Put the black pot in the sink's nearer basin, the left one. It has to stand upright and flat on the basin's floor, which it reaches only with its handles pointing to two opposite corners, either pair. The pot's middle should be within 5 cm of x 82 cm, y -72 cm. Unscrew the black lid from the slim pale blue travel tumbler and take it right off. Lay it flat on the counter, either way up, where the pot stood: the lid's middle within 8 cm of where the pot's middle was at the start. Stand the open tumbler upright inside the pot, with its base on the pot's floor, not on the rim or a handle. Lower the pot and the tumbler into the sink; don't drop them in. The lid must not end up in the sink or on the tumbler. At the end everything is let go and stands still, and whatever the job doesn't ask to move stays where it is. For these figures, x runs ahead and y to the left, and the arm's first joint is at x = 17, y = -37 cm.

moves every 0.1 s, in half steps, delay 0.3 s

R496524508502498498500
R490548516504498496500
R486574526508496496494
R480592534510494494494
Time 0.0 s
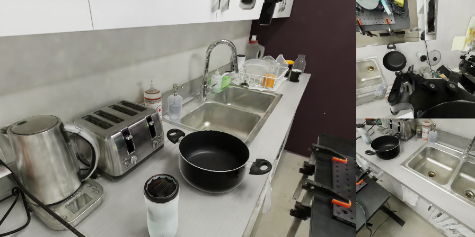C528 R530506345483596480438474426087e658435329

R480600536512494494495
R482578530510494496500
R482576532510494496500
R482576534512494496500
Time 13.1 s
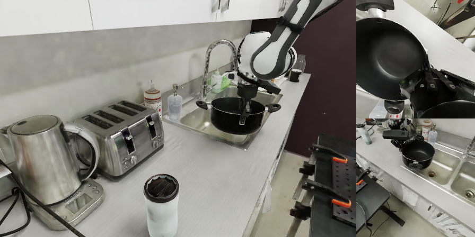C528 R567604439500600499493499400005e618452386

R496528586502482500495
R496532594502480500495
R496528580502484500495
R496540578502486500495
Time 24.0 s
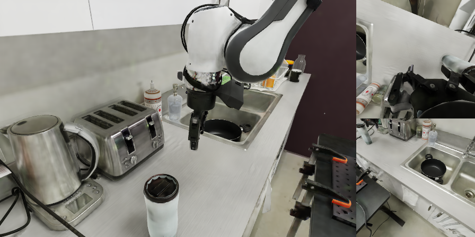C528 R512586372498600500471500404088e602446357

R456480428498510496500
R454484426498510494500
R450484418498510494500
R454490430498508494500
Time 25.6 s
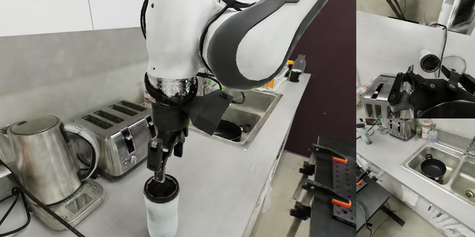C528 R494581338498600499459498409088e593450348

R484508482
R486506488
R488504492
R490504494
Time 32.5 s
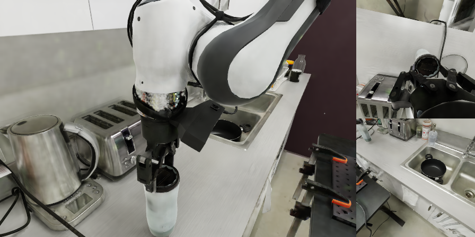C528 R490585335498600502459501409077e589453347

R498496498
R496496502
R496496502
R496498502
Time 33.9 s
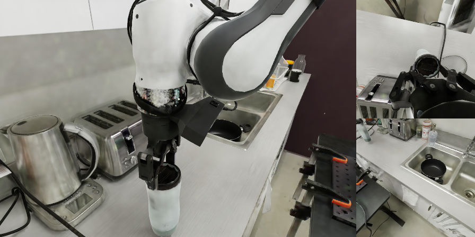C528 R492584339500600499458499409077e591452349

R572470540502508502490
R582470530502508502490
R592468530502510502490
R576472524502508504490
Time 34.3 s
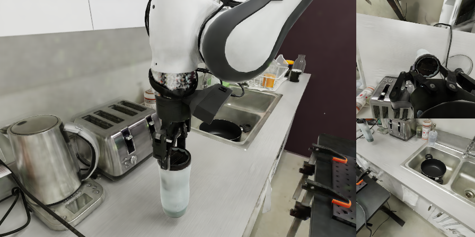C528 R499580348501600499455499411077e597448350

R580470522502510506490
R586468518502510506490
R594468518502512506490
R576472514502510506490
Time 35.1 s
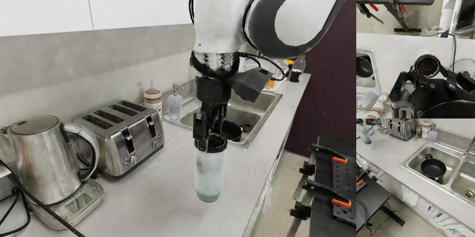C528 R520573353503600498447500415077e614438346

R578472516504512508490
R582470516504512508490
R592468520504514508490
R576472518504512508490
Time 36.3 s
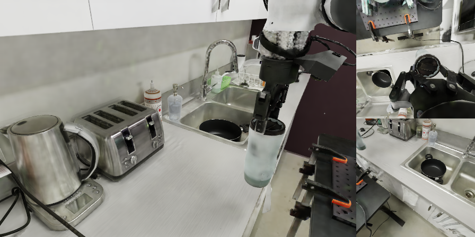C528 R555563358502600499432501427077e650434332

R566482544502514506490
R566486552502514506490
R572488564502516506490
R556490556502512504490
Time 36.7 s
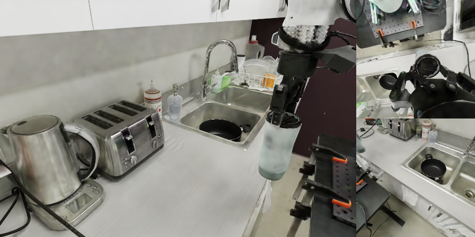C528 R566561363502600499427501432077e661436328

R550496566504512504490
R542500576504512502490
R544506590504512502490
R532504576504510502490
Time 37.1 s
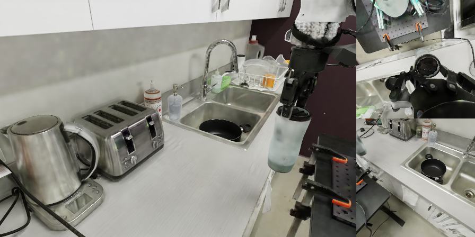C528 R574561369501600498423499437077e667439324

R524510582504508502490
R514516588504508502490
R510522602504510502490
R504520588504508500490
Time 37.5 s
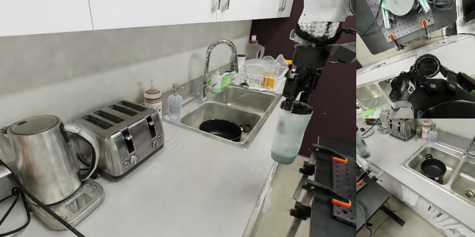C528 R580561379500600498419499442077e667439322

R498522596504506500490
R492524602504506500490
R492528614504508500490
R492526596504506500490
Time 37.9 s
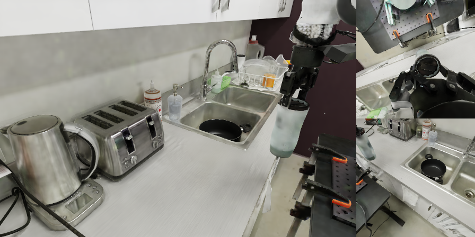C528 R584563390500600498416499446077e661437325

R490530600504506498490
R488532604504506498490
R486534614504506498490
R490530598504504498490
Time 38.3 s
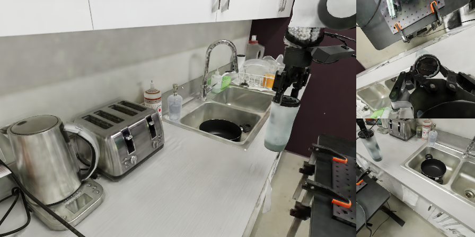C528 R583565400499600498414498449077e654434331

R488534602504504498490
R486536606506504498490
R484538614506506500490
R486534596506504500490
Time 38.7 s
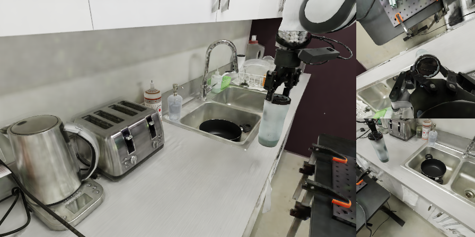C528 R582569412499600497412498452077e644433342

R486536598504504498490
R482538600504506500490
R478540610504506500490
R482536594504506500490
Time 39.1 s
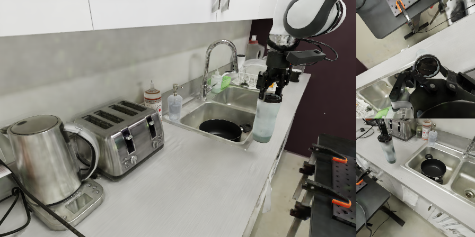C528 R581573424500600498411499454077e636434351

R482540598504506500490
R480542600504506500490
R478544610504506500490
R482538594506504500490
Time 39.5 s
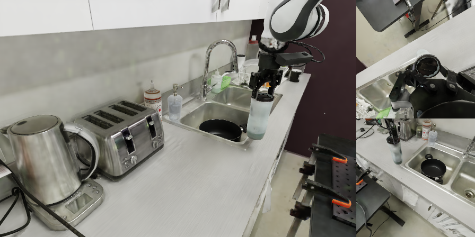C528 R579576434500600498410499456077e630436359

R482542596504504500490
R480546598504506500490
R478548608504506500490
R484542592504506500490
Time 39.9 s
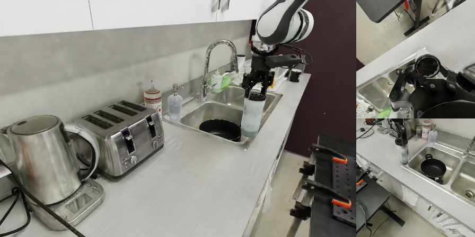C528 R577580444500600498409499458077e623440367

R482544592504506498490
R482546594504506498490
R478548602502506498490
R482542584
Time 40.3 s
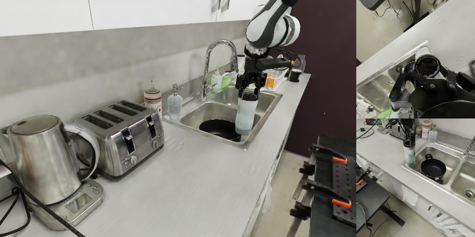C528 R574585457499600498408499461077e617446376

R482546586502506498490
R480550588502506498490
R478554596502508498490
R482548580500506498490
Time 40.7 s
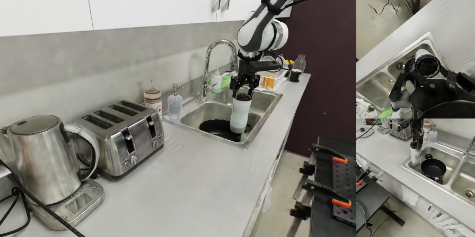C528 R572589468499600499407499464077e612453384

R482554582500508498490
R480558584500510500490
R476564592502512500490
R480554576502510498490
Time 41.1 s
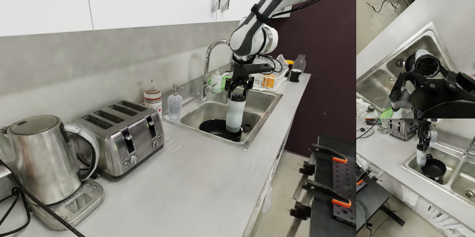C528 R569594477499600499406499466077e609459390

R482564574502512498490
R480572572502514498490
R480580578502518498490
R484570566502516498490
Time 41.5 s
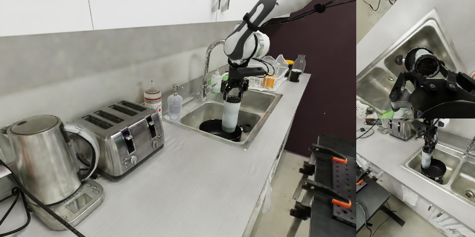C528 R567601488499600499405499469077e606470398

R486580558502516498490
R488590550502518498490
R488594546500520498490
R490584540502518498490
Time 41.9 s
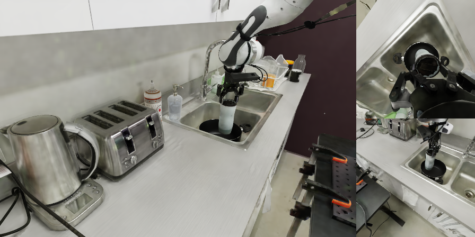C528 R565608495499600499403499474077e604479403

R492578532502514498490
R492568526502512498490
R494560520502512498490
R496552516502512498490
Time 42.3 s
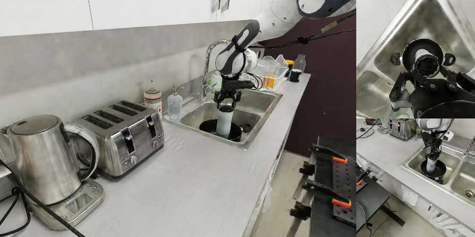C528 R564619499499600499402499481077e602489407

R498546514502510498490
R498538512502508498490
R500534512502508498490
R500532510502508498490
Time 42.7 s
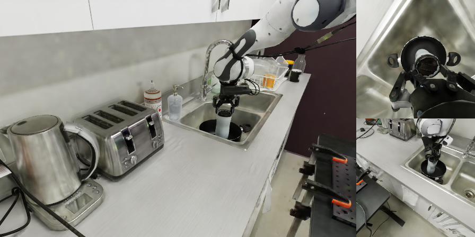C528 R563626501499600499401499484077e601497409

R500532508502508498490
R500534506502508498490
R502530506502506498490
R502524506502506498490
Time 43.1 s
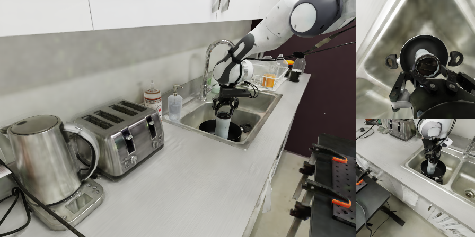C528 R563629501499600499401499486077e601500409

R502518508504506498490
R500516508504506498490
R500514506
R502514506
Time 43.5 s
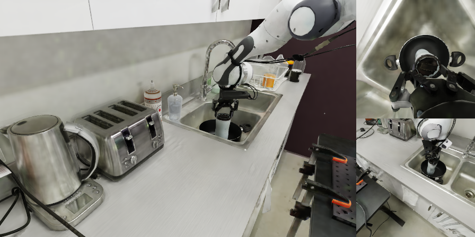C528 R563631501499600498401499487077e601502410

R502514506
R502512506
R502506508
R502502506
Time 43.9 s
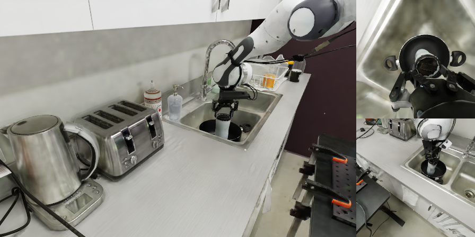C528 R563632501499600498401499489077e601502410

R502498504
R502496502
R502498500
hold
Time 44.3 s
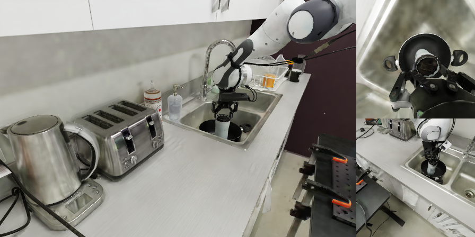C528 R563634502499600500400499490077e601504410

hold
hold
hold
hold
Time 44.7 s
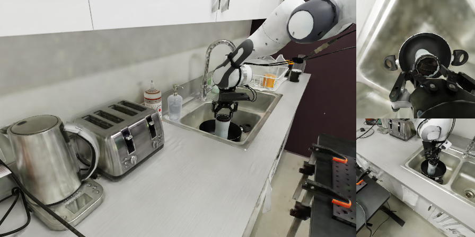C528 R563633502499600500401499490077e601504410

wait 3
R502506498
R502512498
R502518498
R502516498
R500512502
R498506504
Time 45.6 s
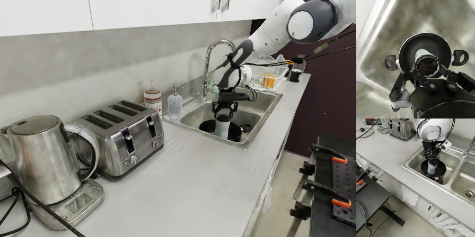C528 R563634502500600500401500490077e601504410

R498504504
R498506504
R498506504
R498504504
R498504504
R498506504
R498504502
R498504500
R498506500
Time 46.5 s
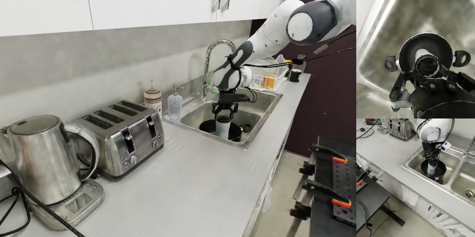C528 R563635502500600500401500490077e601505410

R498506498
R500506498
R500506498
R500506498
R500508498
R500510496
R500510496498456500490
R500510496498410500490
R500510496498372502490
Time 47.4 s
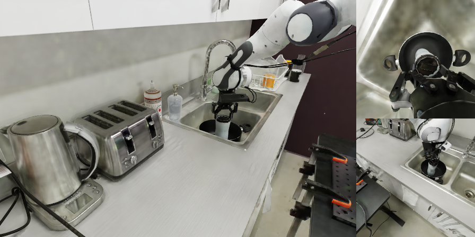C528 R563635503500600500401500490077e601505410

R502510494496354502490
R504510494496346502490
R504510492496342502490
R502510490498340502490
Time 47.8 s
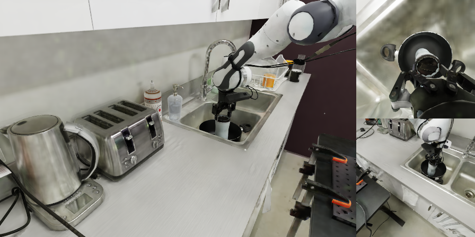C528 R563635503501600501418501443077e604505412

R500510490498338500490
R500510490498338500490
R500510488496338500490
R500510488496384500490
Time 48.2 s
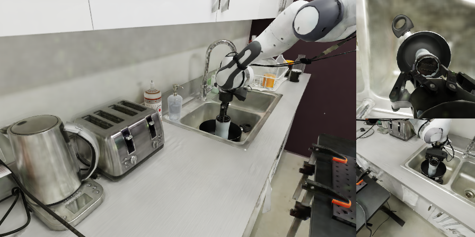C528 R563635503500600501483501401077e609506414

R504510488496430500490
R506500490496464498490
R506492490496480498490
R506480488496486498490
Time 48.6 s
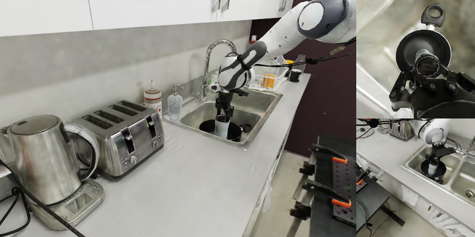C528 R563635503499600501543501410078e613506416

R506470488496490498490
R506456488496490498490
R506444488496490498490
R506446488496492498490
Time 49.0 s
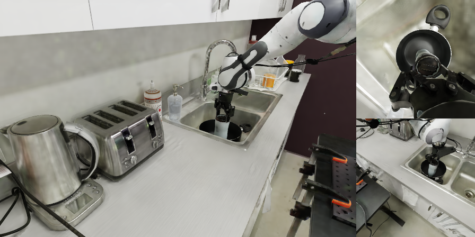C528 R563635503499600501547501412078e613506416

R508452484496492498490
R508460480494492498490
R510468478494492498490
R510470478494492496490
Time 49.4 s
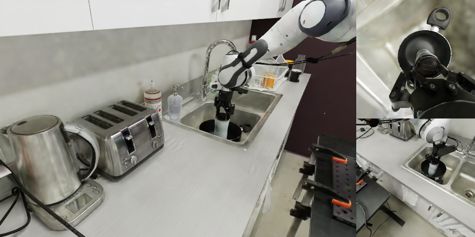C528 R562632505499600502548502412078e614505416

R510470478494492496490
R508472480496492498490
R506478482496494498490
R506490484
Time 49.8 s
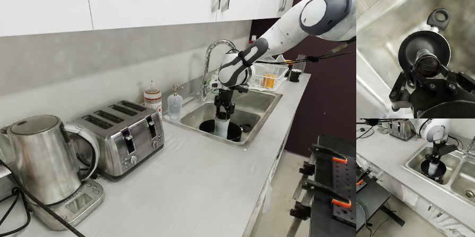C528 R563631504499600501549501413078e614503416

R504500490
R502506496
R500508500
R498506504
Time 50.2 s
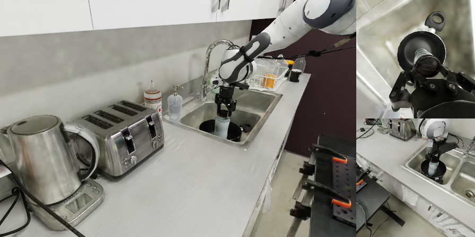C528 R563627502500600499551499414078e615500416

R498504508
R496502508
R496502508
R496502508
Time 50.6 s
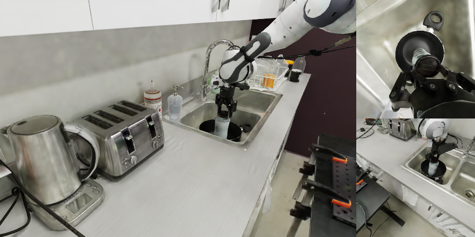C528 R564628501501600499551499414078e615499416

R496502508
R496502508
R496504506
R496504504
R498506504
R498506502
R498506502
R498504502
